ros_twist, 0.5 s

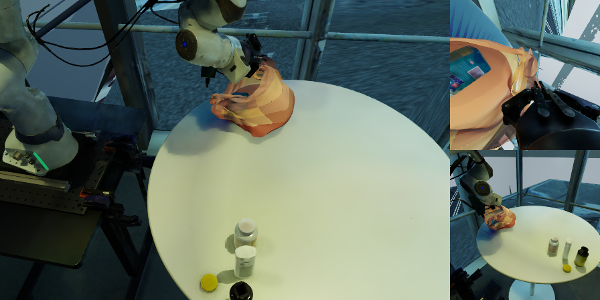R 600 344 170, 50 69 -53, -2 62 79, 7. Camera 655 -604 862, -11 63 -77, 98 18 0

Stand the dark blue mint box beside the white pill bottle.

twist: {linear: {x: 0.054, y: 0.001, z: -0.040}, angular: {x: 0.01, y: 0.26, z: 0.00}}
gripper: {position: 0.000}
